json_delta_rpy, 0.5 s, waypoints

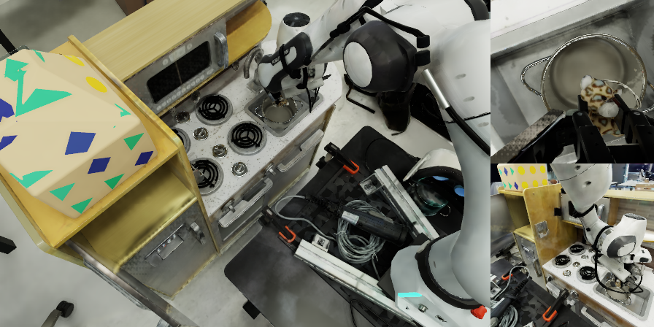R 634 -213 43, 2 0 -100, 31 95 1, 26. Camera 191 364 976, 33 -30 -89, -68 -74 0

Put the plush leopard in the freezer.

{"arm": {"position": {"x": -10.4, "y": 3.4, "z": 8.0}, "rotation": {"roll": -0.1, "pitch": 1.2, "yaw": 0.0}, "grip": 0.00}}
